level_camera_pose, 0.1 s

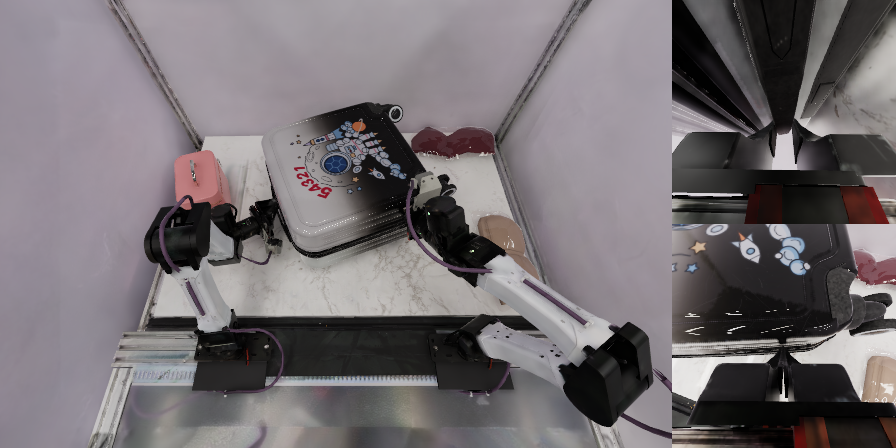R 167 677 408, -28 47 84, 95 0 32, 0. L -209 788 527, 80 18 57, -16 98 -8, 22. Camera 856, -2 87 50, 100 3 0
R542669352472547584595500532000 L448697382580518557484598492022

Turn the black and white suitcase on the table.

R542669352472546584595500532000 L447697382580518557486598490000
